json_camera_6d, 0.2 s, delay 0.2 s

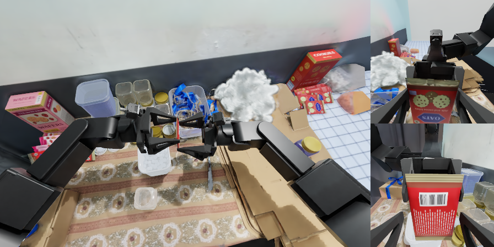R -11 36 466, -100 0 -2, -1 -86 51, 78. L -28 17 437, 100 -3 6, 6 86 -51, 63. Base. Camera 629, 0 -50 -86
{"right": {"position": [-0.011, 0.036, 0.466], "rotation": [0.013, -0.507, -0.862, -0.013, -0.862, 0.507], "gripper": 0.078}, "left": {"position": [-0.028, 0.017, 0.437], "rotation": [0.034, -0.516, -0.856, 0.060, 0.856, -0.514], "gripper": 0.063}, "base": [0.000, 0.000, 0.000]}

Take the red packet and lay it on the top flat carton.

{"right": {"position": [-0.012, 0.035, 0.467], "rotation": [0.003, -0.498, -0.867, -0.017, -0.867, 0.498], "gripper": 0.067}, "left": {"position": [-0.028, 0.017, 0.437], "rotation": [0.034, -0.516, -0.856, 0.060, 0.856, -0.514], "gripper": 0.058}, "base": [0.000, 0.000, 0.000]}
